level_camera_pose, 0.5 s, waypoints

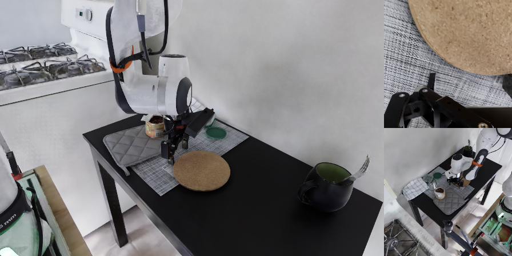R -34 495 603, 5 100 5, -48 6 -88, 88. Camera 499, 1 53 85, 100 -3 0
R491624401505600505452506412088

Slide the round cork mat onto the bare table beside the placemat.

R508626396499600500441499419088
